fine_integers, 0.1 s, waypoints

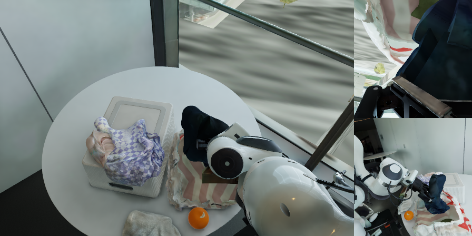R 444 -64 223, 53 -45 -72, 58 81 -8, 88. Camera 60 336 969, 56 -33 -76, -51 -86 0
44400,-6357,22339,6947,23099,-3879,8800

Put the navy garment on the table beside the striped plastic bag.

44583,-8185,14892,6714,22033,-4733,8800
